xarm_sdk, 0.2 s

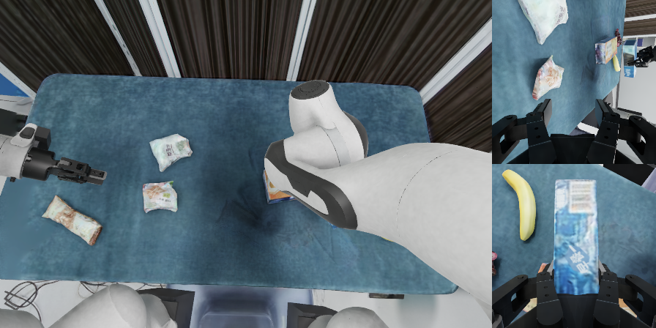R 381 -187 142, -27 -27 -92, -59 80 -6, 43. L 344 398 168, 1 -84 -54, 1 -54 84, 53. Camera 145 -21 868, 37 5 -93, 11 -99 -1
right.set_servo_cartesian([381.2, -187.5, 141.7, -176.0, -22.3, -145.2])
right.set_gripper_position(428)
left.set_servo_cartesian([344.0, 397.6, 168.2, 122.7, -0.1, 0.9])
left.set_gripper_position(533)

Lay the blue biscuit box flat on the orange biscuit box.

right.set_servo_cartesian([426.2, -147.8, 122.4, -180.0, -22.9, -145.7])
right.set_gripper_position(429)
left.set_servo_cartesian([344.0, 397.5, 167.6, 122.8, -0.1, 1.0])
left.set_gripper_position(534)
